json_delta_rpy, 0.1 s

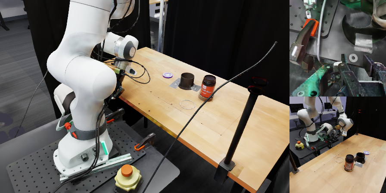R 195 241 32, -61 -16 -77, -27 96 1, 36. Camera -192 -560 674, 50 64 -58, 78 -62 0

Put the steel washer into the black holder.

{"arm": {"position": {"x": -1.7, "y": -0.6, "z": -2.5}, "rotation": {"roll": 0.1, "pitch": 0.0, "yaw": 0.0}, "grip": 0.40}}
